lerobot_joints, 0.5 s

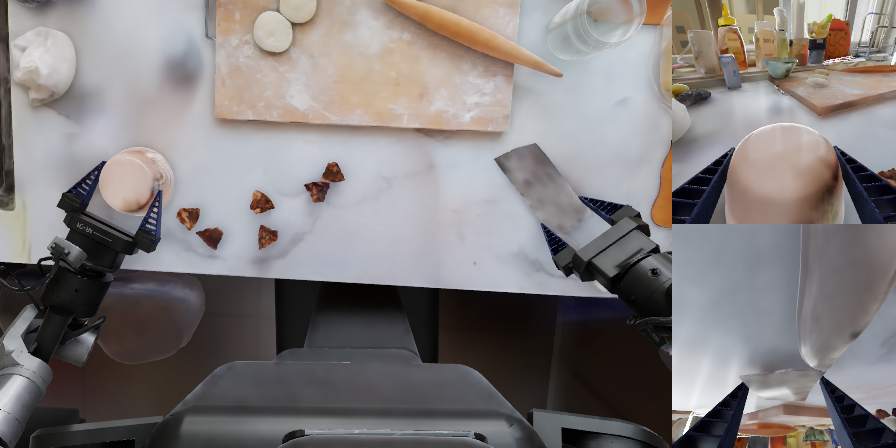R joints 41 -96 19 -120 -53 -7 89, 188 -351 15, 40 31 -86, -61 79 0, 72. L joints 20 57 -35 -73 28 -66 77, 249 347 45, 88 -47 -4, -47 -88 0, 98. Camera 294 -8 849, -14 3 -99, -1 -100 -3
{"right_j1.pos": 41.4, "right_j2.pos": -95.5, "right_j3.pos": 19.0, "right_j4.pos": -119.6, "right_j5.pos": -53.1, "right_j6.pos": -6.6, "right_j7.pos": 88.7, "right_grip.pos": 70, "left_j1.pos": 20.4, "left_j2.pos": 57.3, "left_j3.pos": -34.7, "left_j4.pos": -72.9, "left_j5.pos": 27.9, "left_j6.pos": -66.4, "left_j7.pos": 76.8, "left_grip.pos": 94}

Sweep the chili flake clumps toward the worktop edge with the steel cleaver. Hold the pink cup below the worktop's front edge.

{"right_j1.pos": 44.1, "right_j2.pos": -96.8, "right_j3.pos": 16.2, "right_j4.pos": -120.8, "right_j5.pos": -54.0, "right_j6.pos": -6.9, "right_j7.pos": 88.2, "right_grip.pos": 30, "left_j1.pos": 24.1, "left_j2.pos": 60.4, "left_j3.pos": -32.9, "left_j4.pos": -78.4, "left_j5.pos": 29.4, "left_j6.pos": -65.2, "left_j7.pos": 77.7, "left_grip.pos": 55}
